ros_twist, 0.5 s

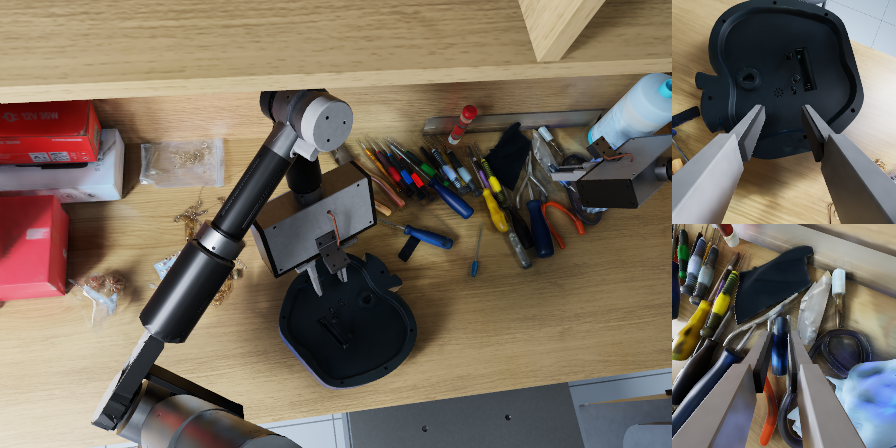R 442 -105 48, 40 36 -84, 51 -85 -12, 12. L 287 314 81, -44 -19 -87, -41 91 0, 32. Camera 103 406 804, 34 -14 -93, -12 -99 11

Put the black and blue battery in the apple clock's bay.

right_twist: {linear: {x: 0.008, y: 0.003, z: -0.055}, angular: {x: -0.20, y: -0.15, z: -0.02}}
right_gripper: {position: 0.006}
left_twist: {linear: {x: 0.000, y: 0.000, z: 0.000}, angular: {x: 0.00, y: 0.00, z: 0.00}}
left_gripper: {position: 0.031}
